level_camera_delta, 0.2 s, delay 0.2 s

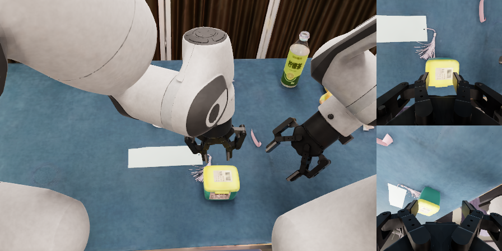R 242 636 429, -59 79 -19, 48 15 -86, 77. L 85 608 432, 15 99 -1, 99 -15 5, 42. Camera 747, 2 76 65, 100 -3 0

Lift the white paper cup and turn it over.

R450498540510482491501 L454486522501503469542
